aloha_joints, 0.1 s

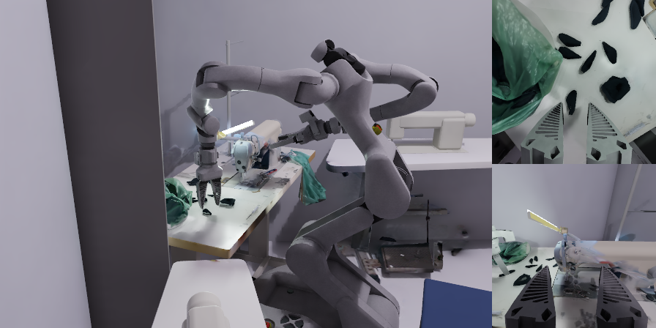R joints -142 3 9 -160 6 1 7, 282 -259 210, 93 1 -37, 2 -100 1, 119. L joints -54 29 131 -95 -136 50 28, 439 124 44, 0 0 -100, -61 -80 0, 60. Camera -327 1667 840, 34 -87 -34, -93 -37 0
[-0.941, 0.512, 2.290, -1.667, -2.372, 0.871, 0.489, 0.50, -2.480, 0.058, 0.152, -2.785, 0.110, 0.011, 0.126, 0.99]

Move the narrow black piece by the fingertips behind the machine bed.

[-0.933, 0.521, 2.273, -1.655, -2.297, 0.911, 0.440, 0.51, -2.480, 0.058, 0.152, -2.785, 0.110, 0.011, 0.126, 0.99]
